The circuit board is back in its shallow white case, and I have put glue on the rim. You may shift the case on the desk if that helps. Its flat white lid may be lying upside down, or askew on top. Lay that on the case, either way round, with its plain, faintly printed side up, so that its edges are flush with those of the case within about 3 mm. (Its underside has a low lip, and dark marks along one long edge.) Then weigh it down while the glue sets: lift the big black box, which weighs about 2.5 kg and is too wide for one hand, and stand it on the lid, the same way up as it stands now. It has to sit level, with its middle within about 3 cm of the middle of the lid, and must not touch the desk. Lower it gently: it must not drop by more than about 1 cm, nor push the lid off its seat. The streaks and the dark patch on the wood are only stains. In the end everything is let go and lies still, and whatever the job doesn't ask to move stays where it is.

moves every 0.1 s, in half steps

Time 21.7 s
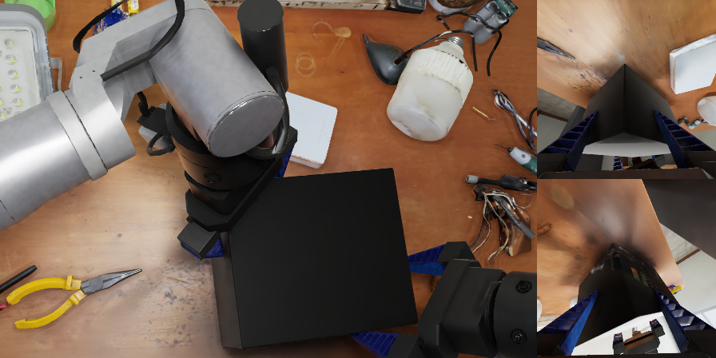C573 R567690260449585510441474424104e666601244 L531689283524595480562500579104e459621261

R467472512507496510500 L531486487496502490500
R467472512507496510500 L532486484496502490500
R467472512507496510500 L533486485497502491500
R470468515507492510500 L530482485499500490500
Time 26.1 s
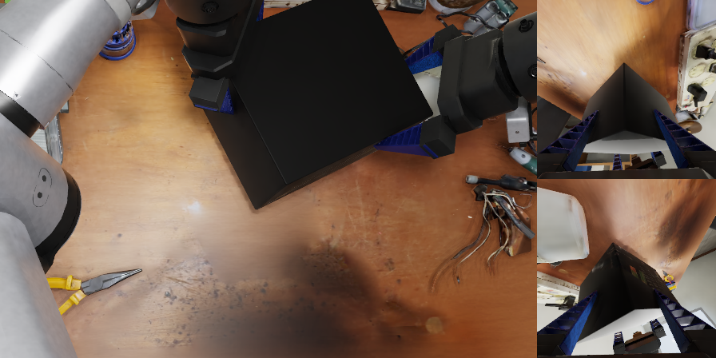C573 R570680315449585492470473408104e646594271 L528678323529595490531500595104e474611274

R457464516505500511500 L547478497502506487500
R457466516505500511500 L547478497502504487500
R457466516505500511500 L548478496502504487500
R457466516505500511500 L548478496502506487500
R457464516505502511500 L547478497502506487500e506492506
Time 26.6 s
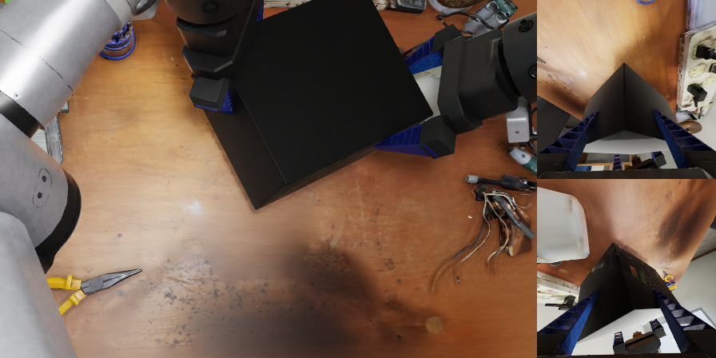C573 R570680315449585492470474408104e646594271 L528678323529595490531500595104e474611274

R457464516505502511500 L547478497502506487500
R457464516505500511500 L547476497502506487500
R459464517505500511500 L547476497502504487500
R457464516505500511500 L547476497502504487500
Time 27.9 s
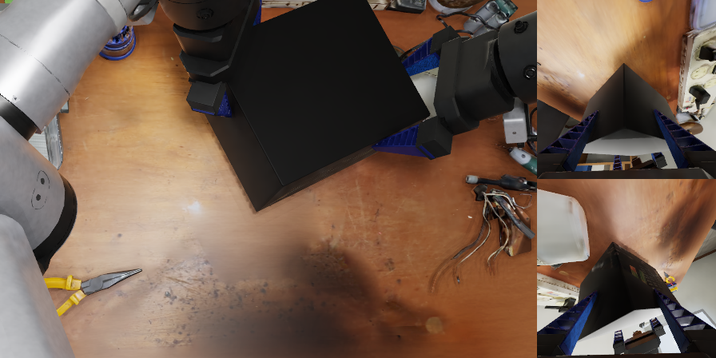C573 R570681315450586492469474408104e646594272 L528681323531595490531500595104e473611274

R467482512504500507500 L543488495500504489500
R470484509504500507500 L536488494502504490500
R474488508503500506500 L530490494500502492500
R483492505 L523492495500502494500
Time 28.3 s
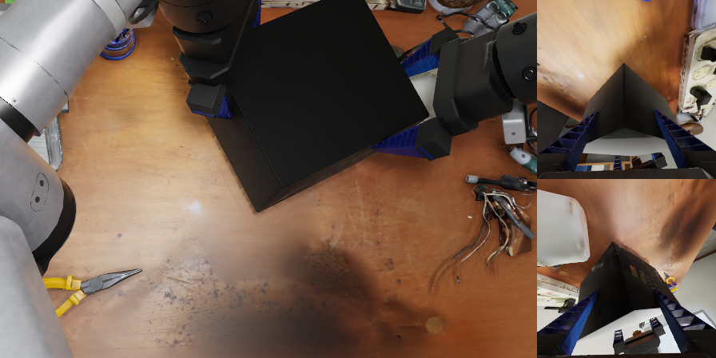C573 R570682315450586492470474408104e646594272 L528682323531595491531500595104e473612274

R490494504500500503500 L516494496
R501496501 L504492499500502497500
R511498497500500500500 L492492500
R523486498500500497500 L482482504500500500500
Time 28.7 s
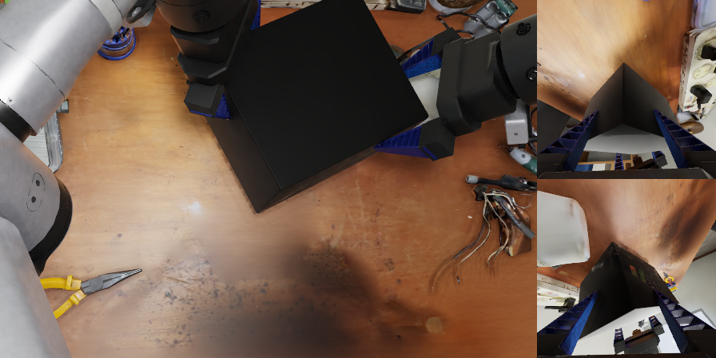C573 R571681314450586492470474408103e646593271 L527681323531594490531500595104e472611274

R533478497500500494500 L470474506
R524448499503500489500 L476446506503500506500
R516426499505500485500 L483424505504500510500
R503412500505498482500 L497408506507500510500
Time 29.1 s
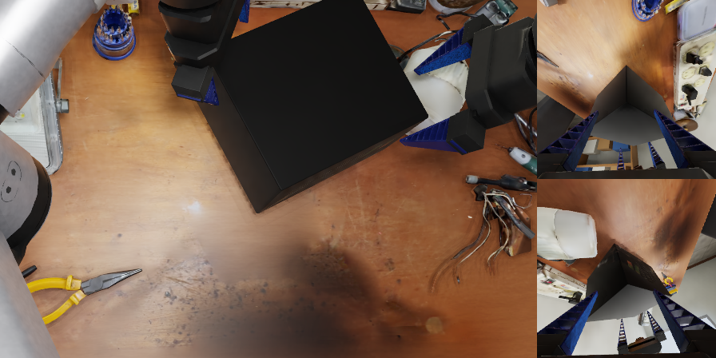C573 R575670314457590493467477408103e649585270 L522670323526596491531500595104e470606274

R504414499503498480500 L497410506505500511500
R501432501503498486500 L498430504504502507500
R503452503503500492500 L498450504504502504500
R504478502 L497476500
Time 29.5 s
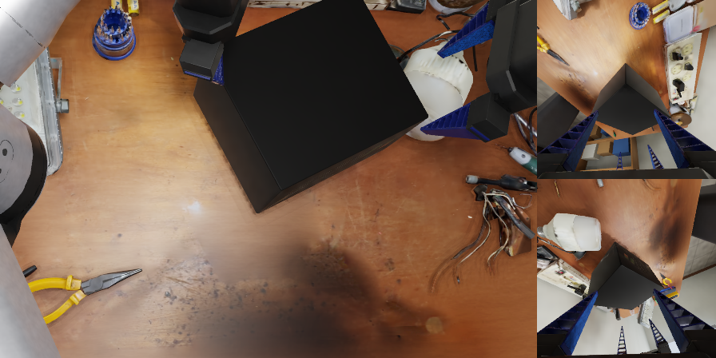C573 R576658313465594494466481408103e648577270 L522658324521598494532499595104e469599276

R501492504 L500490500e496482501
R501500501 Le496486501
L497500503
hold
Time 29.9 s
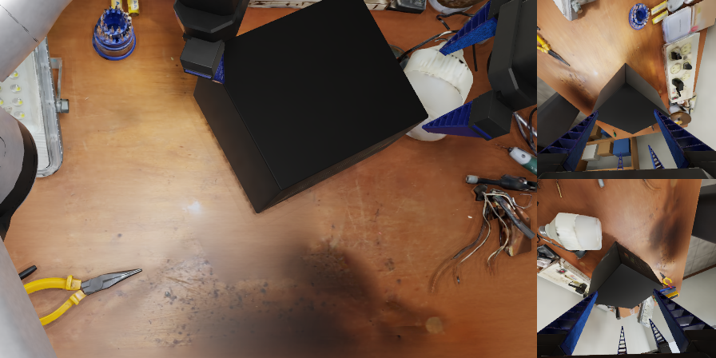C573 R576657313465594494466482408103e648577270 L522657324521598494532499595104e469597276

hold
hold
hold
hold
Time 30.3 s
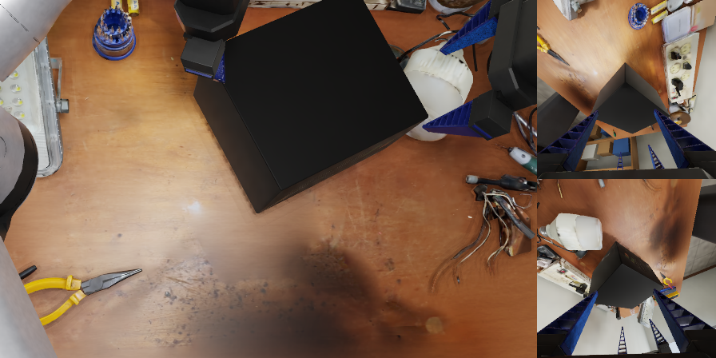C573 R576657314466594494466482408103e648577270 L522657324521598494532499595104e469597276

hold
hold
hold
hold
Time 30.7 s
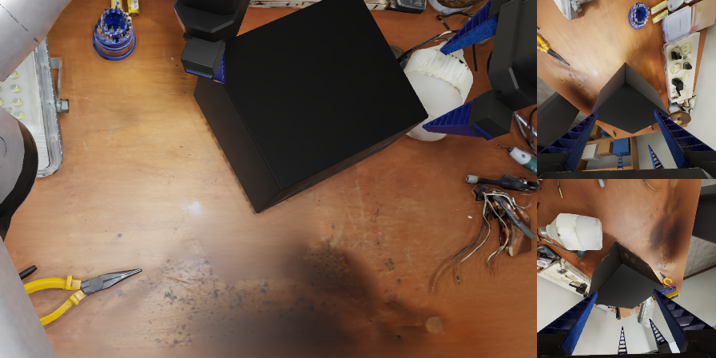C573 R576657314466594494466482408103e648577270 L522657324521598494532499595104e469597276

hold
hold
hold
hold
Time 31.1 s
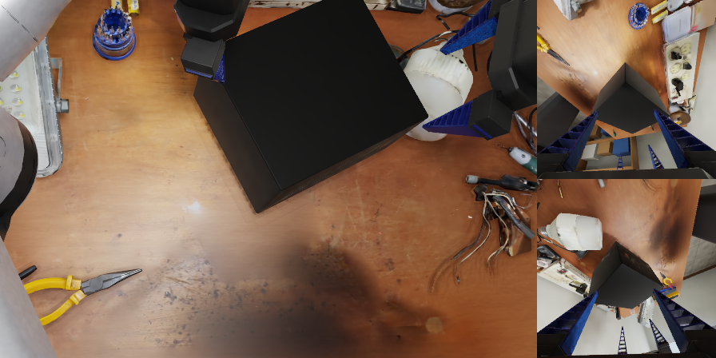C573 R576657314466594494466482408103e648577270 L522657324521598494532499595104e469597276

done
